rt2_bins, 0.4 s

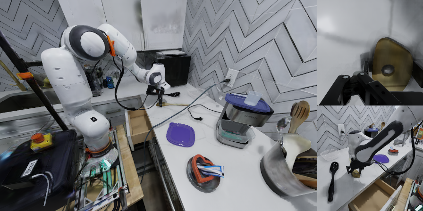R 495 187 7, 3 -2 -100, 46 89 0, 67. Camera 157 -478 515, 35 74 -57, 90 -44 -2

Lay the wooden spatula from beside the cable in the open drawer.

0 127 129 131 128 128 128 200
